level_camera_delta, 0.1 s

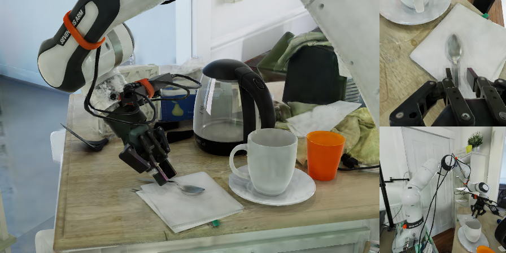R -48 471 893, 58 76 -29, -44 -1 -90, 30. Camera 498, 0 38 93, 100 0 0

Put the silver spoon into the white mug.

R498508503501501500501
